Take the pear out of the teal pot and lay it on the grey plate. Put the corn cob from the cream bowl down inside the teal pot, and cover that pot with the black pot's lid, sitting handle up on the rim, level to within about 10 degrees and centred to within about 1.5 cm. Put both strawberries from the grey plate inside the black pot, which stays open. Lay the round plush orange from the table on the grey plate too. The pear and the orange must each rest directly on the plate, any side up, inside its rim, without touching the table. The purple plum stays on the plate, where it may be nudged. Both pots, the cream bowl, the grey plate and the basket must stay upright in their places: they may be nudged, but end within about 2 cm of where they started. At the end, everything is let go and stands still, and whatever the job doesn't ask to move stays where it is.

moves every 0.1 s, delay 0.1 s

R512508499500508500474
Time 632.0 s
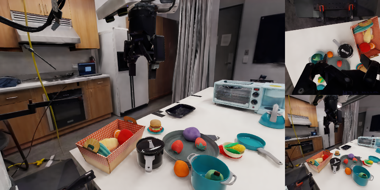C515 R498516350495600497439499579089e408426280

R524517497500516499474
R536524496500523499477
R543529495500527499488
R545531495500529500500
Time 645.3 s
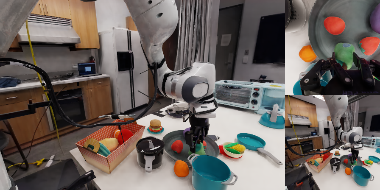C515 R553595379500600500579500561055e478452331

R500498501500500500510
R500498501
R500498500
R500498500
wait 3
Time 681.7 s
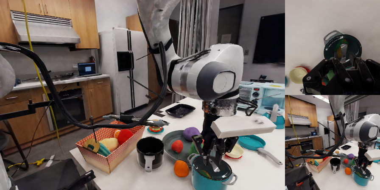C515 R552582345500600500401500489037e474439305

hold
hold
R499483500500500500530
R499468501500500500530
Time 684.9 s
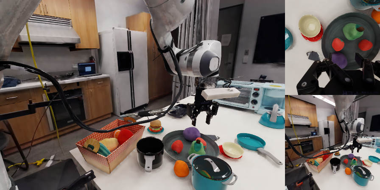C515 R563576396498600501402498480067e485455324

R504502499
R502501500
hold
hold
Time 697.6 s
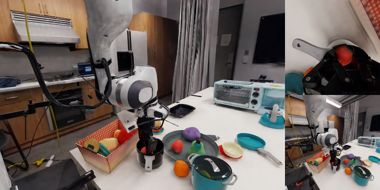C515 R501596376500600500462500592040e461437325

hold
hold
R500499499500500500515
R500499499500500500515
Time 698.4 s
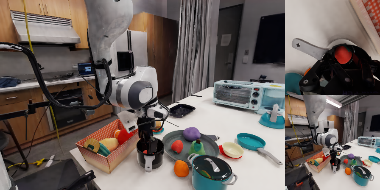C515 R501596376500600500462500592055e462438325

hold
R501492500
R502486500
R504477500
R504469499
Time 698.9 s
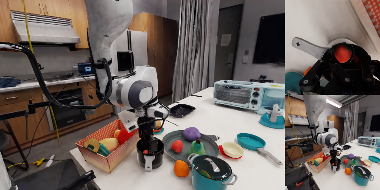C515 R502595377500600501462500592055e461437324

R503461498
R502455498
R509455502499501502500
R516457505499502503500
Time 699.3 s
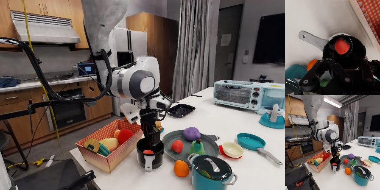C515 R505587377502600501463500593055e457434321

R525467510499503503500
R532477514500503503500
R527488513500502504500
R530496514500502505500
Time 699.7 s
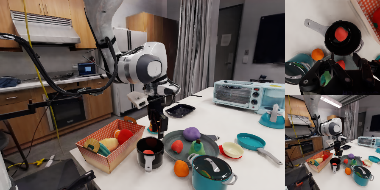C515 R514576380504600501466501594055e454431318

R532502516500502505500
R534505518500502505500
R524506515499501505500
R521506514499501505500
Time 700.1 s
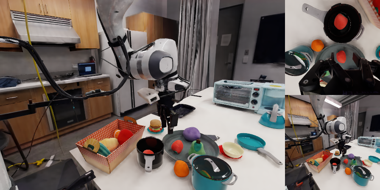C515 R524575384504600501469501595055e458434319

R518505512499501505500
R517504511500501504500
R515503510500500504500
R512503509500500504500
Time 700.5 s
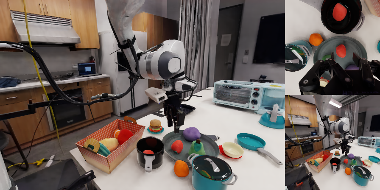C515 R531575387504600501471501596055e463437322

R509503508499500505500
R507503507499500505500
R506502507500500504500
R506502506500500504500
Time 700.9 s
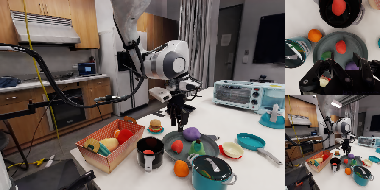C515 R535576389503600500472501596055e465439323

R505502506500500504500
R502502504500500504500
R499502504500499505500
R497502503500499505500
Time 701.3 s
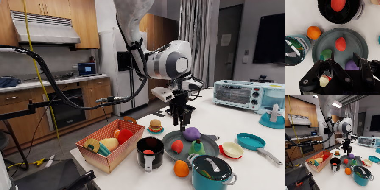C515 R537576390504600500473501596055e466440324

R496502502500499505500
R496502502500499504500
R495502502500499504500
R496501502500499504500
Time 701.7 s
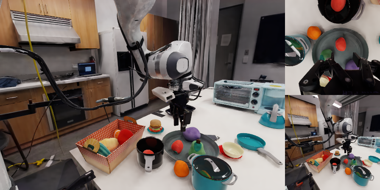C515 R537576390503600500473501596055e467440324

R497501503
R498500503
R499500502
hold
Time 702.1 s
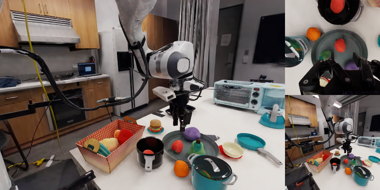C515 R536576390500600500472500596055e467441325

hold
hold
hold
R500511500500500500505
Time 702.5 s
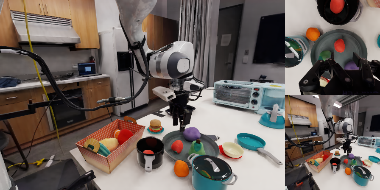C515 R536576390499600500472500596055e468441325

R500523500500500500505
R500535501
R502541502
R505540503
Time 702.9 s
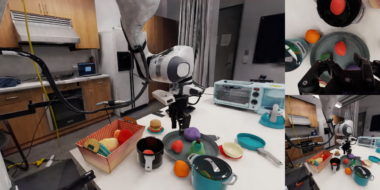C515 R535582390497600499472500596060e470443326

R507535503501500497500
R508527502501500496500
R508521502501500496500
R508516501500500496500
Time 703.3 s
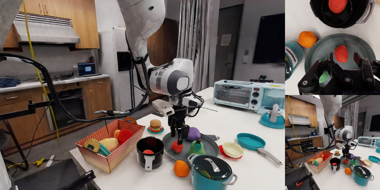C515 R534592390496600500473499596060e474448329

R508513501500500496500
R508512501500499495500
R508512501500499495500
R507512501500499495500
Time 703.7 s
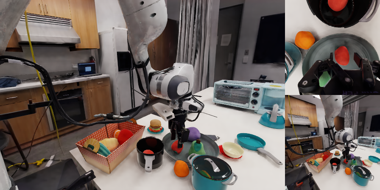C515 R534596390496600500473498596060e476450330

R507511501500499495500
R507508501499499495500
R507505501499499495500
R507503501499499495500
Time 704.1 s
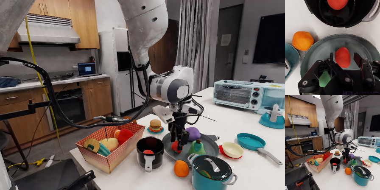C515 R534598390496600501473498596060e477452331

R507501500499499495500
R507501500499499495500
R507501500499499496500
R505502500500500496500
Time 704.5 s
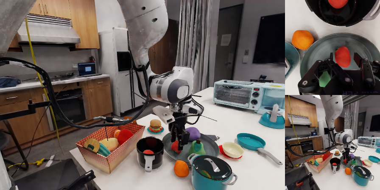C515 R535598390497600500472499596060e477452331

R502502500
R501501500
R499501498
R498499498
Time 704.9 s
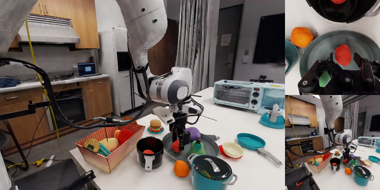C515 R537599391500600500472500596060e477452332

R498499498
R498499498
R498499498
R499498499
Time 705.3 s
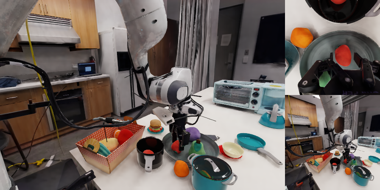C515 R536599391500600500472500596060e477452332

R499498499
R500497499
R500497499
R500497499500500500460
R500497499500500500460
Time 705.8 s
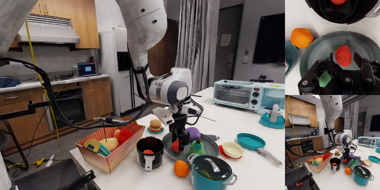C515 R536599390500600500472500596059e477452332

R499497499500500501460
R499498499500500501460
R499499499500500501464
R499500499500500501468
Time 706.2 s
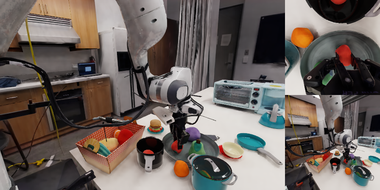C515 R536599390500600501472500596033e476452332

R498500500500500501468
R498500500500500501468
R498500501
hold
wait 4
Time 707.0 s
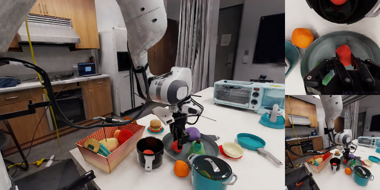C515 R536599390500600501472499596033e477452332

hold
hold
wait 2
R501484501
R501468501
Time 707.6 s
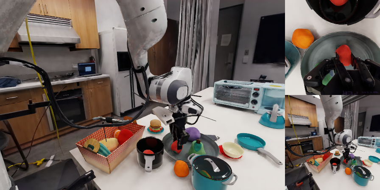C515 R536599390500600500473500596033e476451331

R495450498
R489438495
R471440487
R456447479
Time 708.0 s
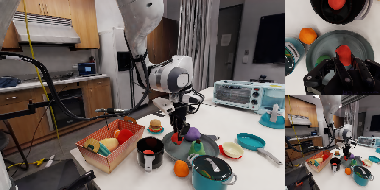C515 R536586391499600500473500596033e471445328

R448461475
R449473474
R456481476
R466487482
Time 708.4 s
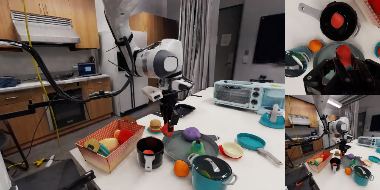C515 R523574385499600500472500596033e460435321

R475496487
R481503492
R486508495
R490510499502501498490
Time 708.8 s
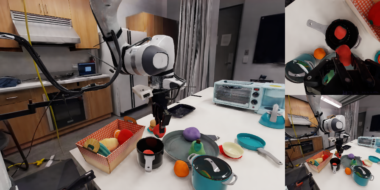C515 R514572380498600498471501596033e453431317

R492509502502501497490
R494508503502501497490
R495507504503501497490
R496507504503502497490
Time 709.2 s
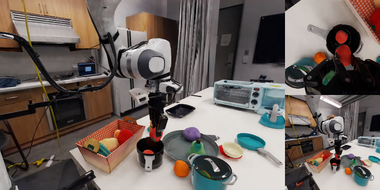C515 R511575378497600498471501596033e453431317

R497506504502502497490
R498504505502502497490
R500502506502501497490
R502501507502501497490
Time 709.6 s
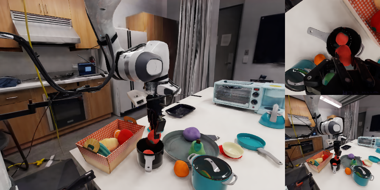C515 R509577377497600498471501596033e453431317

R503501506502501497490
R503501506502501497490
R503501506502501497490
R502501505502501497490
R502501503
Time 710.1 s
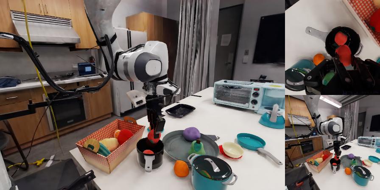C515 R509577378498600499471500596033e453431317

R502501500
R503501499
R503500498
R502500499
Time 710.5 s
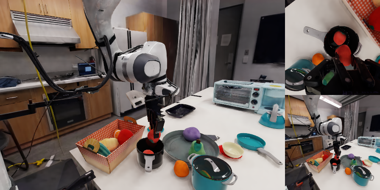C515 R510577379500600501472499596033e453431317

hold
hold
hold
hold
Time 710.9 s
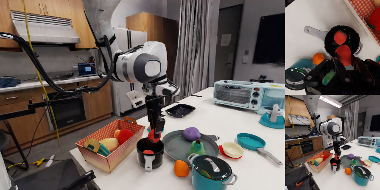C515 R510577379500600500472500596033e453431317

R501512501
R502524502
R502524502
R501530502
R501530502
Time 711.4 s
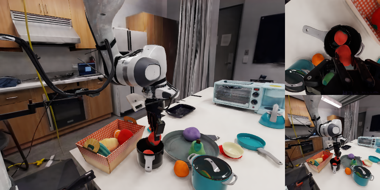C515 R510580379501600500472500596033e455432319

R501529502
R502522503
R502519503
R503517503
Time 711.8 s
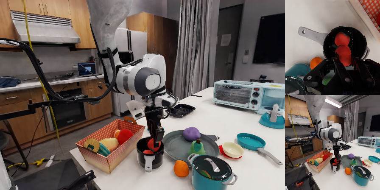C515 R509587378501600500472500596033e459435322

R504516504
R504516504
R503516504
R503516504
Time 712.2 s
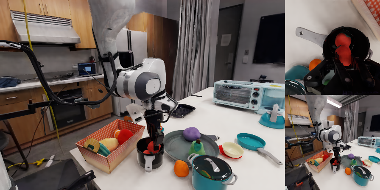C515 R509590378501600500472500596033e460436323

R503516503
R503514503
R502512503
R500511503
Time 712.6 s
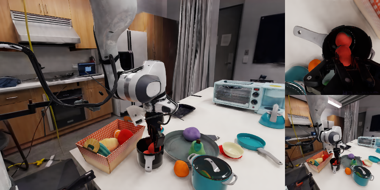C515 R510592378501600501472500596033e462437324

R500510503
R502508504
R503506504
R503505503
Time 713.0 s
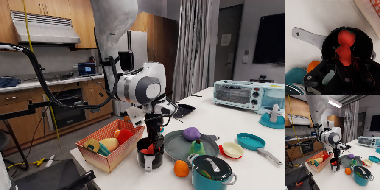C515 R509593378500600500472500596033e462438325

R503504502
R502502501
hold
hold
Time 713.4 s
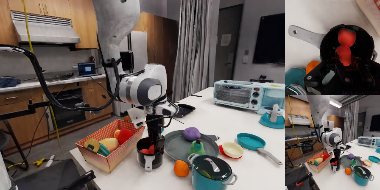C515 R510595379500600500472500596033e464439326

hold
R499499499
R499499499
R499499499
R499499499
R499499499
R499499499
R499499499500500500515
R499498499500500500515
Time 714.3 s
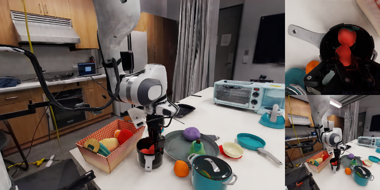C515 R510595379500600500472500596033e464439326

R499498499500500500515
R499498499500500500508
R499498499
R499498499
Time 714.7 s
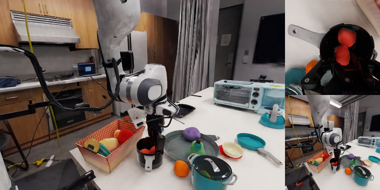C515 R510595379500600500472500596047e464439326

R499498499
R499498499
R499498499
R499499499
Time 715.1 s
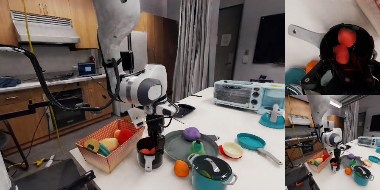C515 R510595379500600500472500596047e464439326

hold
hold
hold
hold
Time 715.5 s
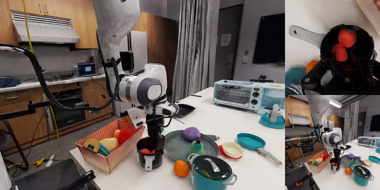C515 R510594379500600500472500596047e463439326

hold
R497494499
R494487498
R491479497
R487472496
R486465494501501501500
R486460492503502500500
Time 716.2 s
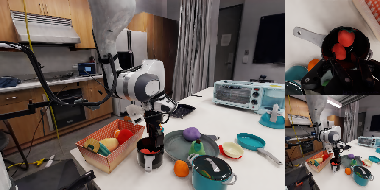C515 R509590379502600501471500596047e460436323

R497463481509503498500
R508469471514503495500
R510480473513502496500
R517491467514502494500
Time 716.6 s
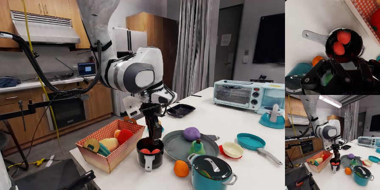C515 R509580375504599510475492596047e452430316

R520499467516501492500
R520502471514501492500
R524506468515501491500
R524507470514501492500
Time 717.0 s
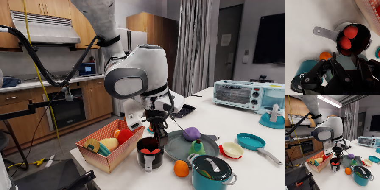C515 R513578366510597524477479595047e451428311

R521508477512501493500e538510479
R522510482513501494500e543513476
R520509491511501495500e540513479
R517508498509500497500e535512482
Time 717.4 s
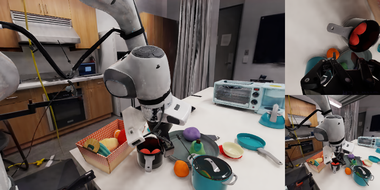C515 R517579357517593532476472593047e454429308

R518508499510501497500
R517507499510501497500
R516506500510501497500
R517505501510501497500
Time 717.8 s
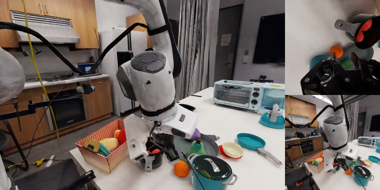C515 R520580353520590538476467591047e459430304

R516504501509501497500
R515504502508501497500
R514504502507501497500
R514503502507501498500
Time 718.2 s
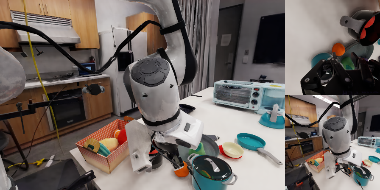C515 R522581350523587543476462589047e461431302

R514503502507501498500
R512503503506501498500
R510503504505500499500
R507503506504500499500
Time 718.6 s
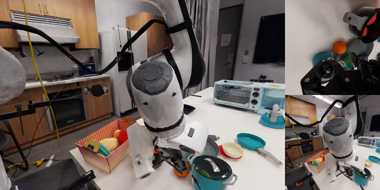C515 R524581349524585546476459588047e461431301

R506503507503500499500
R506503507503500499500
R506503507503500499500
R506503506
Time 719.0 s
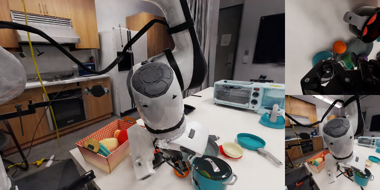C515 R525581349524585547475458587047e462431301

R506503504
R504502502
R502501501
hold
